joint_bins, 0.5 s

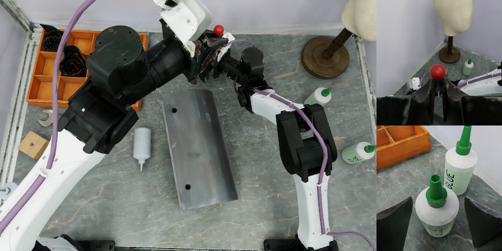R joints 15 143 91 43 -38 -7, 587 -37 66, 59 80 -11, 81 -59 0, 75. L joints -37 98 105 -8 18 2, 401 -52 443, 58 -82 -1, -82 -58 -3, 9. Camera 116 2 866, 29 0 -96, -1 -100 0

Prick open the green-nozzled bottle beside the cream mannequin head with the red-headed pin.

119 100 97 128 119 127 235 128 128 128 128 128 128 0
